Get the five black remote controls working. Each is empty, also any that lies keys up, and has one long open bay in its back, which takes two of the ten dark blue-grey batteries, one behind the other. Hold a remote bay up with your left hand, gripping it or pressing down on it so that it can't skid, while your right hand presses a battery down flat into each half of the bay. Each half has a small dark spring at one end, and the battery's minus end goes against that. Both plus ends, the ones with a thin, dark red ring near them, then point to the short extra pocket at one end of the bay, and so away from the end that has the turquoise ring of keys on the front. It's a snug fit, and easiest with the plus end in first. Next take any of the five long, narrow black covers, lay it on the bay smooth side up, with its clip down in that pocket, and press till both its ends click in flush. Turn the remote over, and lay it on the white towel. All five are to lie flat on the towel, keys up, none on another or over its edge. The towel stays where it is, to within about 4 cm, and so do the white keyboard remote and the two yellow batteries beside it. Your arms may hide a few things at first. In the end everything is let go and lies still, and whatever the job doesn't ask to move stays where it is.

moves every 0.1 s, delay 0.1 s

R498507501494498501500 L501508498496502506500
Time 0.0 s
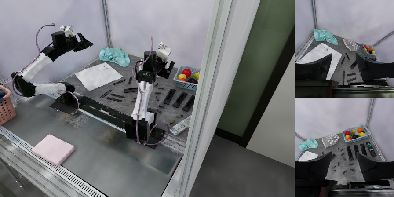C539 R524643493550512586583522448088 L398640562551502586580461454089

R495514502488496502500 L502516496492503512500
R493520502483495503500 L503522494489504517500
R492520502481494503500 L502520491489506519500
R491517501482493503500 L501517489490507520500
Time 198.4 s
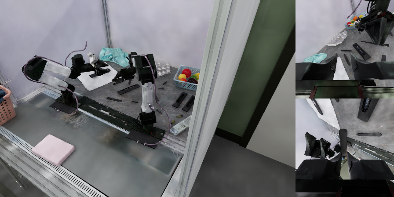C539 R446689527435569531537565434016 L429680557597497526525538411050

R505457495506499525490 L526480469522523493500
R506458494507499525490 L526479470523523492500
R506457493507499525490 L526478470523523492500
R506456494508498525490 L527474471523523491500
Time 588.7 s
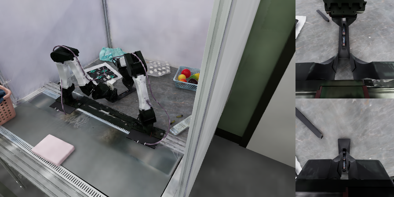C539 R469719542533588535572501430009 L445721524567537565570500428044

R498500498
R498500498
R498500498
R499500498
R499500498
R499500498
R499500498
R499500498
R499500498499500501514
R499500498499500501511
R500500499499500500510
R503500499
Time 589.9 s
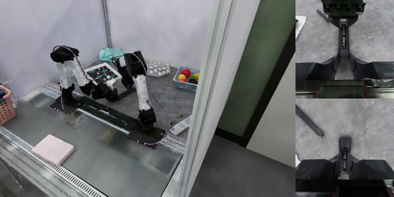C539 R468719542532588535572502431019 L445721524567537565570500428044

R506499501
R507499502
R506486504504501500500
R504473506507501502500
R502473505507501502500
R501475508507501502500
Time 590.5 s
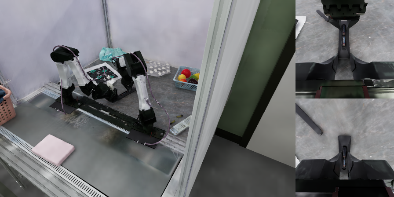C539 R468718540531589534573501431019 L445721524567537565570500428044

R499481512508501502500
R499487513507501502500
R498488514508501502480
R498488514508501502480
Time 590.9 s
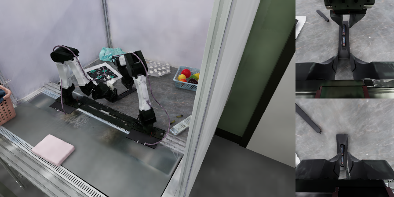C539 R468715538531589533573500431019 L445721524567537565570500428044

R498488514508501502488
R498488513507500502500
R500491511506500501500
R501495508504500500500
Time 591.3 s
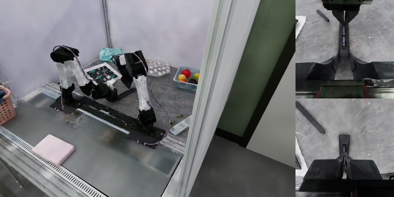C539 R468714540530588536573504431000 L445721524567537565570500428044

R503501505498500503500
R504506503492500505500
R504509502489500508500
R500512500486499510500
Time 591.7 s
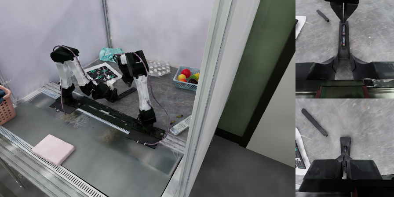C539 R469712542529588538571507430000 L445721524567537565570500428044

R498520495483497510500
R496526490480496510500
R495523489482496508500
R494518489486496506500
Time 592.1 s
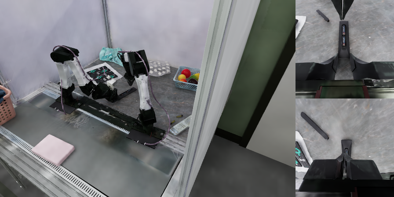C539 R471713545520593531569509428000 L445721524567537565570500428044

R493514489490496503500
R493512490492497502500
R494511491493497502500
R494511492493497501500
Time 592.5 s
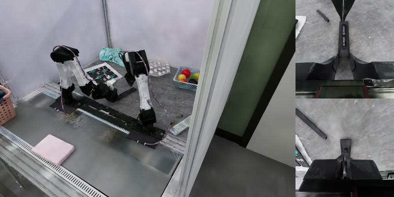C539 R471714545517595527570508429000 L445721524567537565570500428044

R495511492494498501500
R497508495495499500500
R499504496
hold
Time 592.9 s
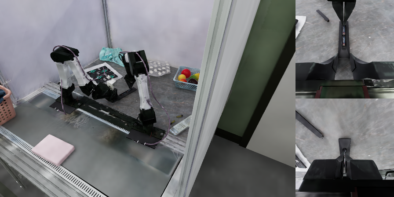C539 R470716543516596521570504429000 L445721524567537565570500428044

hold
R500498501
R500498502
R500498502
hold
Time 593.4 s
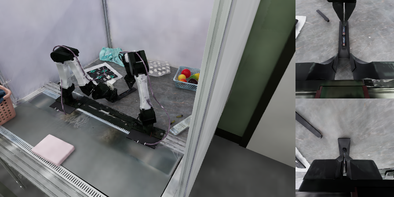C539 R470716543516597521570504429000 L445721524567537565570500428044

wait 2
R501505499499500500500
R501510498498500499500
R501514497497500499500
R502517496496500499500
R502518496496500498500
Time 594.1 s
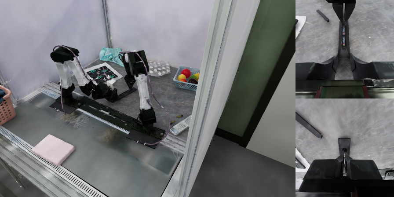C539 R470717542516597520570503429000 L445721524567537565570500428044

R502517496496500499500
R502517496496500499500
R502520495495500498500
R502521495495500498500
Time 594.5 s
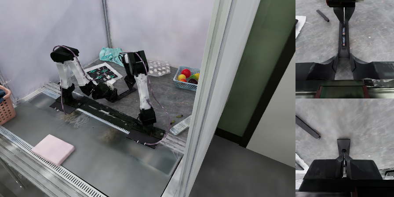C539 R470719542516597519571502429000 L445721524567537565570500428044

R502520495495500498500
R502517495496500499500
R502516495496500499500
R502516495496500499500
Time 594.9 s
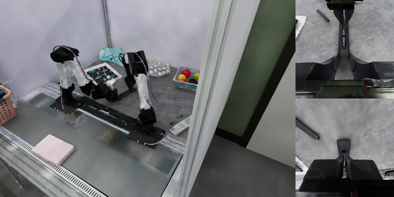C539 R470720542517597517571500429000 L445721524567537565570500428044

R502516495496500499500
R502515495496500499500
R502515495497500499500
R502515495497500499500
R502515495497500499500
R502515495497500499500
R502515495497500499500
R502515495497500499500
R502515495497500499500
R502515495497500499500 L500500500500500500519
R502515495497500499500 L500500500500500500519
R502515495497500499500 L500500500500500500519
R502515495497500499500
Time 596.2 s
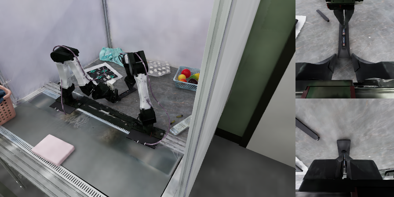C539 R470720542517597517571500429000 L445721524567537565570499429060

R502515495497500499500
R502515495497500499500
R502515495497500499500
R501499498501500500500 L501491498499500497500
R500483501505500502500 L502482496498500494500
R508472490506498503500 L503473496498500491500
R516462479507497503500 L504466495497500488500
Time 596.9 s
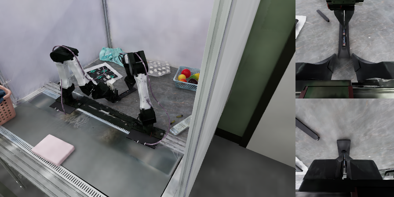C539 R470720542517597517571500429000 L445721524567537565570499429062

R523460468505495503500 L505471504494498492500
R527459466505495503500 L504479513492495498500
R528467467503495503500 L505485520491493503500
R528477463500494502540 L510486524488492505500
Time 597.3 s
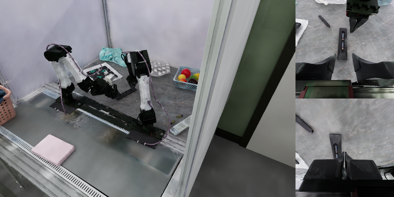C539 R476712533515597521573503432000 L446712525568535565571489431062

R526482461499493502540 L511487525487493506500
R526483460499493502540 L510490525486493507500
R526484458499493502533 L508492525485493507500
R527484459499493502529 L508493524485494507500
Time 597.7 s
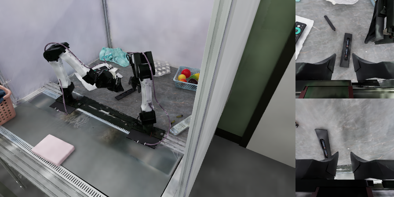C539 R484709523513597518577502436046 L450708534559545567579486440062

R526487459499493502518 L508495523485494508500
R527489457498493502500 L508499524485494509500
R526491456498493501500 L508503523485494510500
R526492456498493501500 L507504523485494510500
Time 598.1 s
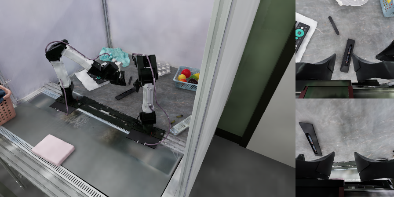C539 R492706513511598517579502439069 L452705542551555566584483449062

R517493469499494501500 L508504528483492510476
R509495480500495501500 L509504532481491510476
R501497490500496501500 L510507537479489511482
R499498493 L509510537478489512500
